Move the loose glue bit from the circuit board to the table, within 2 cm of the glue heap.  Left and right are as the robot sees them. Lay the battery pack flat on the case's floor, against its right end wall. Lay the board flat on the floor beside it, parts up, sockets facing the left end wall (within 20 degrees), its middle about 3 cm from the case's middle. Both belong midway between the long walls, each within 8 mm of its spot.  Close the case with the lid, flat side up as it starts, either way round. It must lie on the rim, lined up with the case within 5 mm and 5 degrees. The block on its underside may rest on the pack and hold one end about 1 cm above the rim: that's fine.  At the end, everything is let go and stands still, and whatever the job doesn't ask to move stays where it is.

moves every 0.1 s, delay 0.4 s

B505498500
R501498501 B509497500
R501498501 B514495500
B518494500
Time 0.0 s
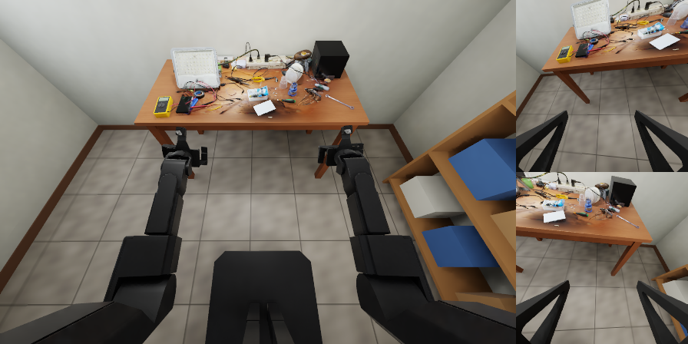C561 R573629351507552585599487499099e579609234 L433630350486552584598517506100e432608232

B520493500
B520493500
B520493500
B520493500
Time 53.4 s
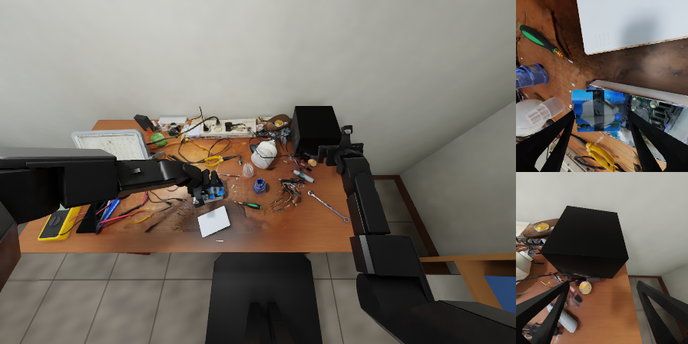C560 R575627352509552585599487498099e580607235 L455660322544589507413544477077e401555287

L502499500500500499492
L502500501500500500492
L502500500
L502499500
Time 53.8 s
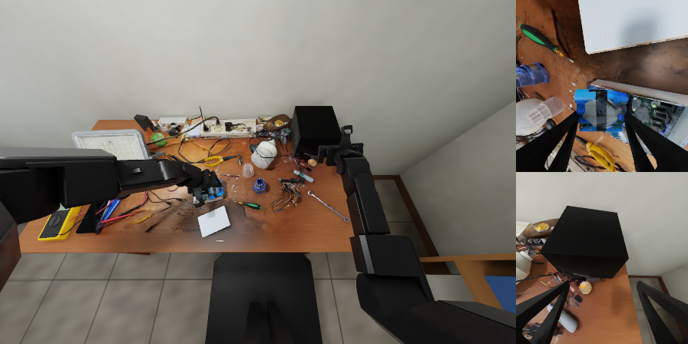C560 R575627352509552585599487498099e580607235 L455660323544589508414545477066e401555287

L502499500
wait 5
L499499497501500500490
L497498495502499500490
L493497496503499501490
L491498495502500502490
L487499495501500504490
L485500496500501505490
L489499497
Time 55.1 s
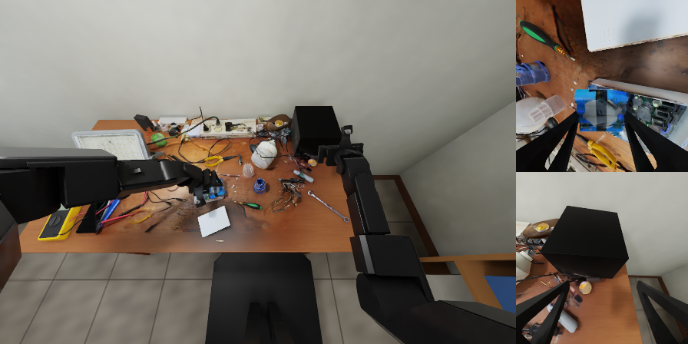C560 R575627352509552585599487498099e580607235 L456660323544589510414545477066e401555287

L488500496500501503490
L485500496499501504490
L485500495499500504490
L486500497500500503490
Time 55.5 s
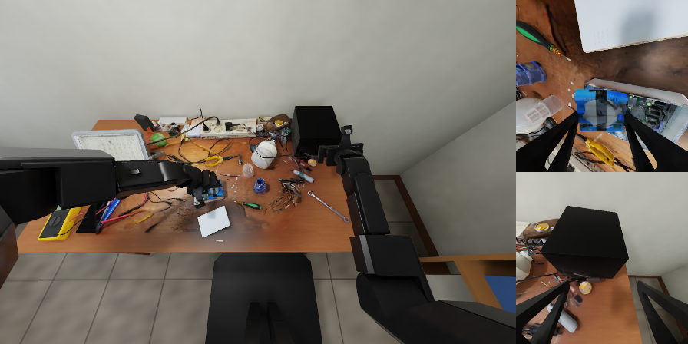C560 R575627352509552585599487498099e580607235 L455660323541590511413543477066e400555286

L488500497
L488500497
L488500497
L488500498
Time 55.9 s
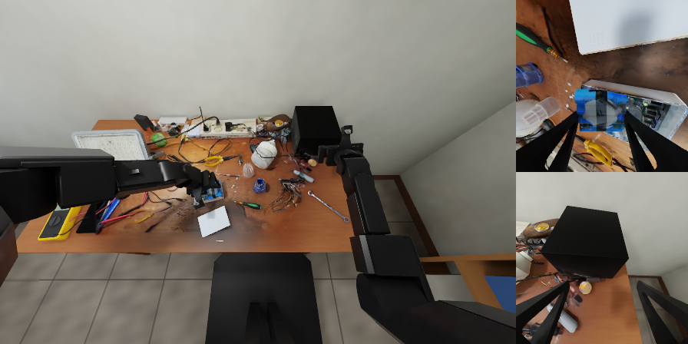C560 R575627352509552585599487498099e580607235 L454661322539591510412541477066e400554287

L491500499
L495499500
L498499500
hold
hold
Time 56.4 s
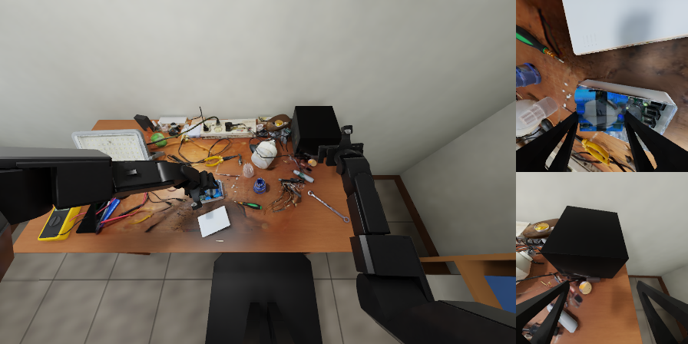C560 R575627352509552585599487498099e580607235 L451661321538592510411540477066e400554286

hold
hold
L504499500500501501490
L506499500500502502490
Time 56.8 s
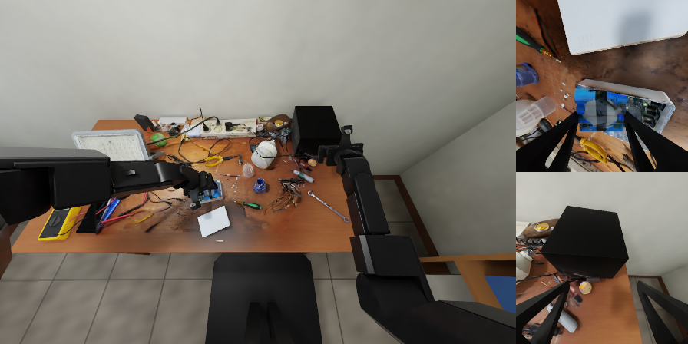C560 R575627352509552585599487498099e580607235 L450661321538592510411539477066e399553286

L508499500
L509500501500501501490
L509500502500501503490
L510500502500501503490
L510501501499501503490
L510501501499501504490
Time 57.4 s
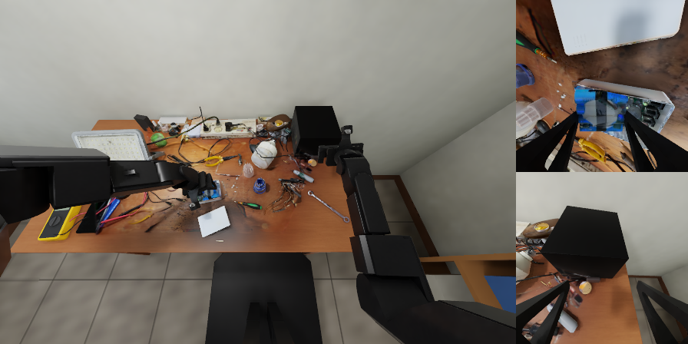C560 R575627352509552585599487498099e580607235 L449661321534593509409536478066e399553286

L510501501499501504490
L507502500499500504490
L505503500498500505490
L505502500498500503490
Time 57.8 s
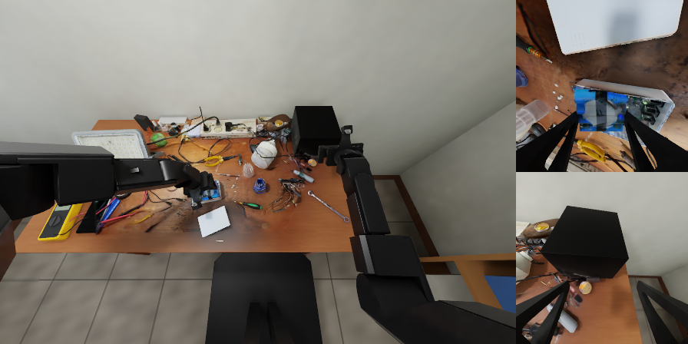C560 R575627352509552585599487498099e580607235 L449661321528596508407529477066e401553288

L505502500
L505501500
L505501500
L505501500
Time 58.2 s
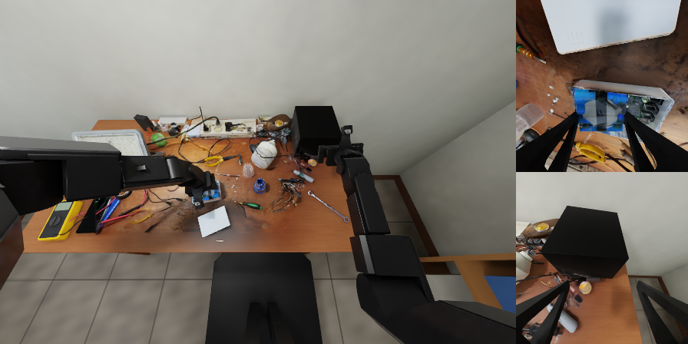C560 R575627352509552585599487498099e580607235 L449662321521598507405522477066e404553290

L505501500
L505501500
L504501500
L503501500
hold
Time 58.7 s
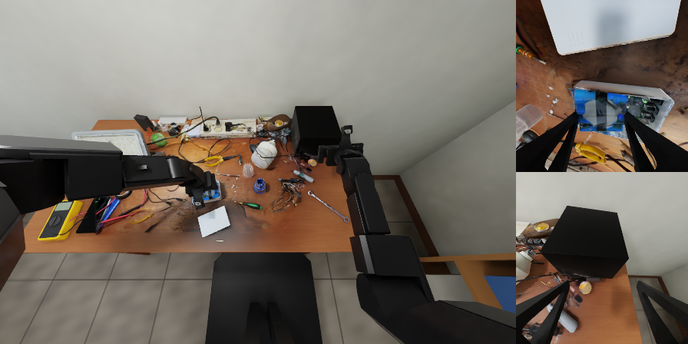C560 R575627352509552585599487498099e580607235 L450662321520598507405521477066e404553291

hold
L498501499
L495501500500500501490
L494500500
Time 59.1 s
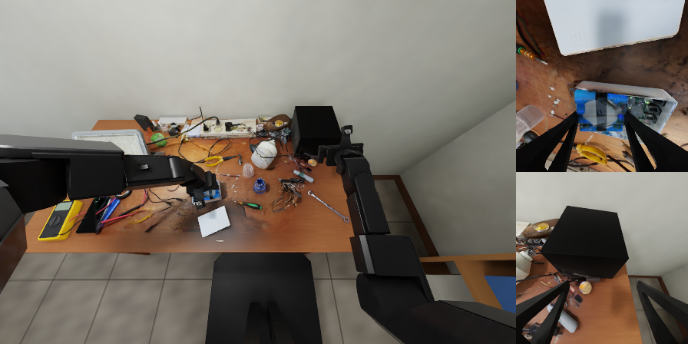C560 R575627352509552585599487498099e580607235 L450662321521598506405521477066e405553291

L493501500501501501490
L492501499
L492501499
L492500500
L492501500
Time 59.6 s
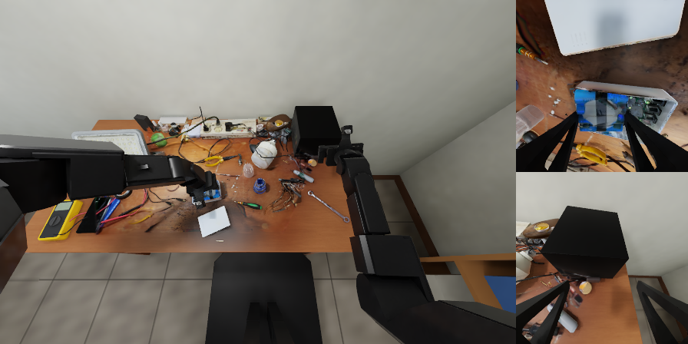C560 R575627352509552585599487498099e580607235 L450662321521598506405522477066e405553291

L492501500
L494501500
L493500500
L493500500
L495500500
L495501500
L495501500
L495500500
L495500500
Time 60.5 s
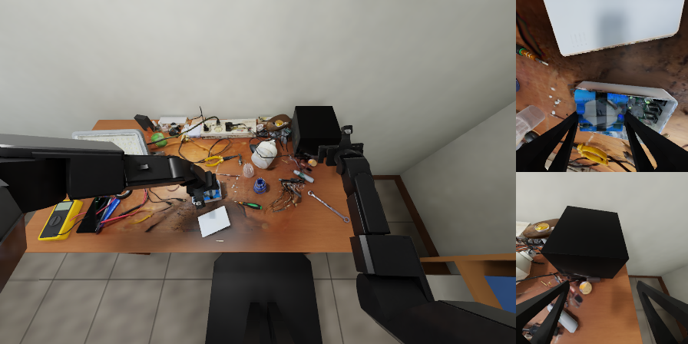C560 R575627352509552585599487498099e580607235 L451662321521597506405522478066e405553291

L495500500
L495500500
L495501500
L495501500
L495500500
L496499501
L498499502501501500490
L498500501
L497500500
L497500500
L497500501
L497500500
L497500501
L497500500
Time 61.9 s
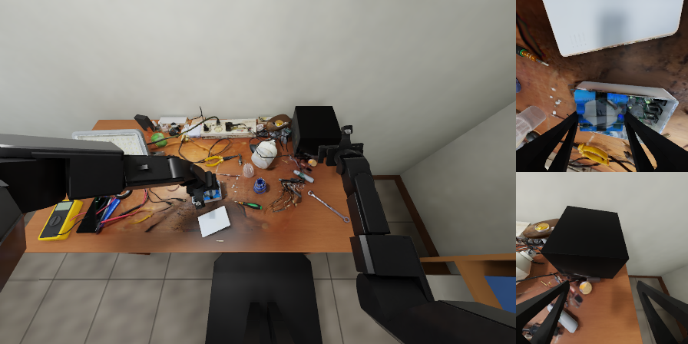C560 R575627352509552585599487498099e580607235 L451662321522597506405523479066e404553291

L497500500
L497500500
L497500500
L497500500
L497500500
L497500501
L498498500
L498496499
L498496499
L496497499
L496499499
L497502498499500501490
L497502498
L498501498
L496501498
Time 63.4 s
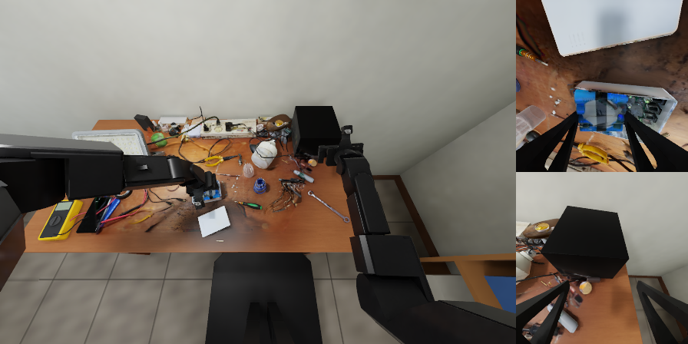C560 R575627352509552585599487498099e580607235 L450662321522597507405523479066e404553291

L497501498
L497501498
L497501498
L497501498
L498501499
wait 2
L499500500500500501514
L499500500500500501508
L501500501500500500505
L503498502
L503498502
L503498501
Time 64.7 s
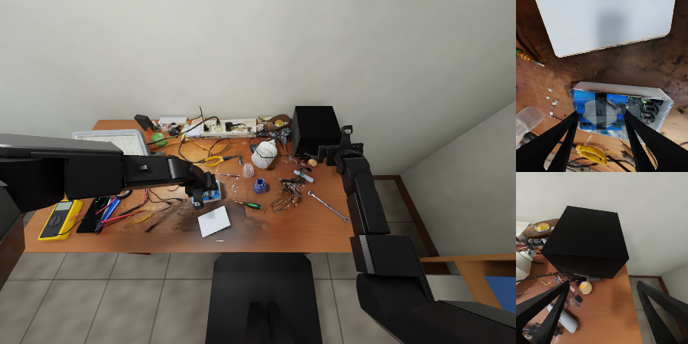C560 R575627352509552585599487498099e580607235 L449662320520598506404521479071e404552291

L503498500
L502499500
L503499500
L502495500
L502490500500500498500
L505482502
L504475504502500497500
L503464503499500504514
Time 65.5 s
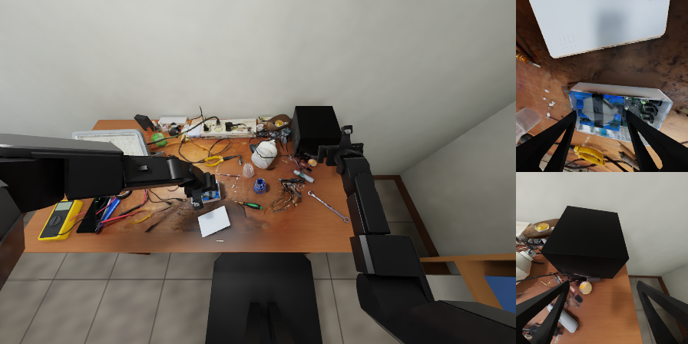C560 R575627352509552585599487498099e580607235 L448663320519598505404520479073e404552291

L501458497496500512514
L510469500498503506508
L512487497499503499500
L505502492
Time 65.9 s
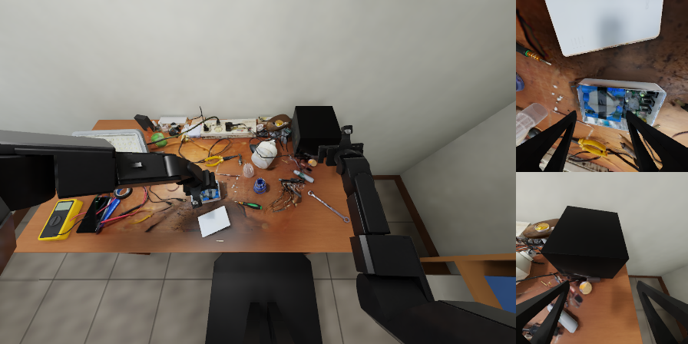C560 R575627352509552585599487498099e580607235 L448657320518598505404519478076e402549291

L503503492
L503503492
L503503492
L504502493
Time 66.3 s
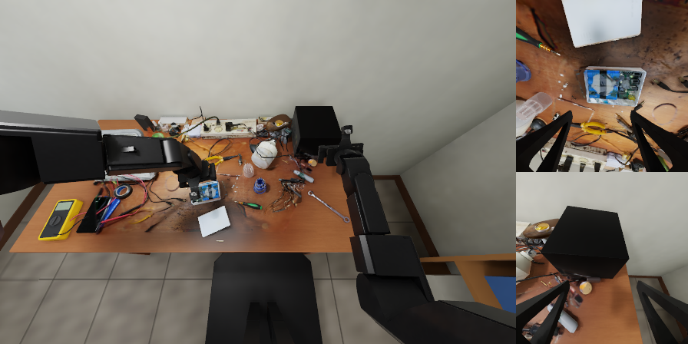C560 R575627352509552585599487498099e580607235 L448646323510599505403511478086e402542293

L503501496
L502501498
hold
hold
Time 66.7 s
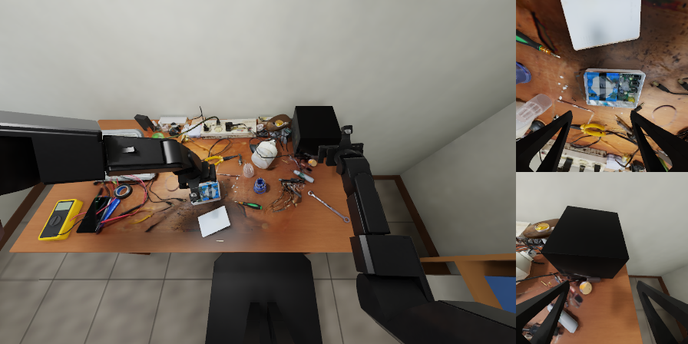C560 R575627352509552585599487498099e580607235 L448647322510599504403511478086e402542293

hold
L503499497500494498500
L506498495499489497500
L506497492498485496500
L503495495499482497500
L498496495499481497500
